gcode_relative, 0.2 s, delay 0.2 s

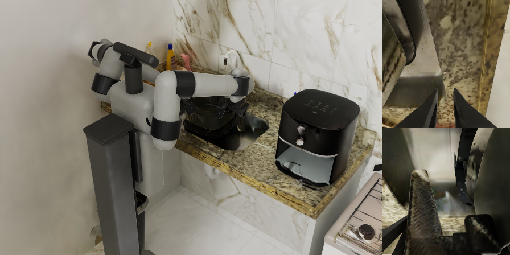R 543 -34 244, 37 1 -93, -1 100 0, 86. L 366 162 252, 12 21 -97, -99 14 -9, 17. Camera -898 -983 1337, 63 53 -56, 64 -77 0

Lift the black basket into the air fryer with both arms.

T1 G91 G1 X8.2 Y2.7 Z-22.9 A0.0 B-0.4 C0.1 S44.8
T2 G91 G1 X0.0 Y0.0 Z0.0 A0.0 B0.0 C0.0 S17.4
